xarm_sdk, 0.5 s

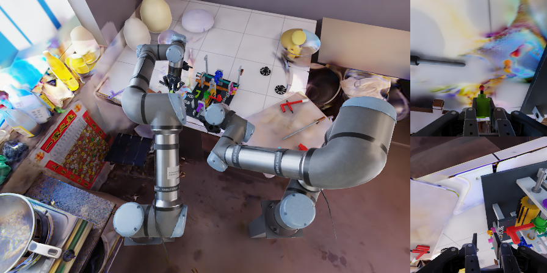R 502 -94 152, 58 -24 -78, 57 80 19, 29. L 721 198 40, -40 24 -88, -51 -86 -1, 21. Camera -122 18 1068, 47 0 -89, -4 -100 -2
right.set_servo_cartesian([502.3, -93.8, 152.2, 166.5, 37.1, 136.3])
right.set_gripper_position(281)
left.set_servo_cartesian([720.9, 197.6, 40.5, -179.6, 27.8, -30.3])
left.set_gripper_position(202)

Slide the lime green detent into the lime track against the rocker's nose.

right.set_servo_cartesian([502.3, -93.8, 152.3, 166.6, 37.1, 136.3])
right.set_gripper_position(286)
left.set_servo_cartesian([721.0, 197.7, 67.5, -179.7, 27.8, -30.3])
left.set_gripper_position(0)
